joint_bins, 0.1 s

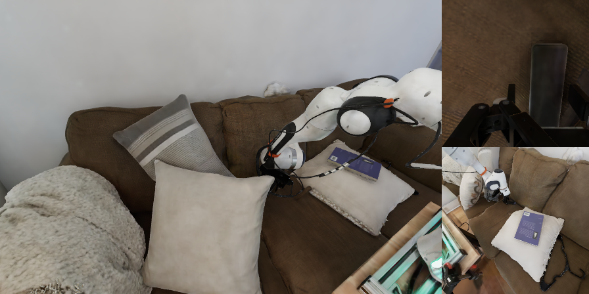R joints 17 75 -13 -87 43 160 40, 616 21 49, 4 4 -100, 92 39 5, 63. Camera 67 704 859, 69 -44 -57, -51 -86 5

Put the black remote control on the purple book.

128 128 128 128 128 128 128 180
